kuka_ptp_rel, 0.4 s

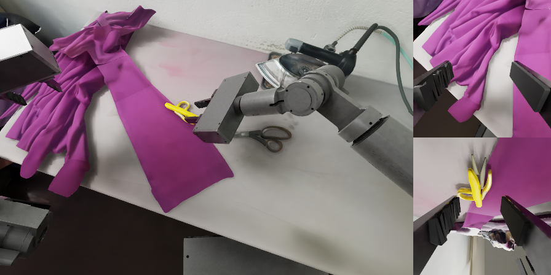R joints 145 -111 -96 -26 8 48 150, 526 196 56, 34 60 -72, -87 49 0, 47. L joints 47 67 -70 -107 -12 133 -54, 512 523 174, 31 14 -94, 43 -90 0, 68. Camera 239 182 551, 39 -3 -92, -3 -100 2

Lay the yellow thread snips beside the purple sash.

R: PTP_REL {A1 -9.88, A2 1.60, A3 -1.23, A4 -30.36, A5 -1.79, A6 21.19, A7 0.85}
R: GRIP(88.4)
